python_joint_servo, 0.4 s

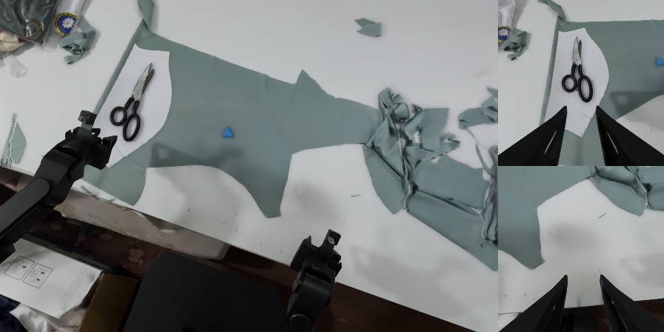R joints -6 14 12 -113 -6 -21 82, 411 -223 90, 58 -5 -81, -9 -100 0, 49. L joints 27 -56 -40 97 61 24 -47, 488 370 110, 64 -4 -77, -6 -100 0, 45. Camera 388 -45 1070, 15 5 -99, 33 -94 0
right.servo_j([-0.112, 0.240, 0.214, -1.975, -0.104, -0.369, 1.435])
right.gripper.move(0.049)
left.servo_j([0.477, -0.972, -0.695, 1.694, 1.059, 0.413, -0.814])
left.gripper.move(0.045)

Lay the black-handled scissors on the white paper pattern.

finish()
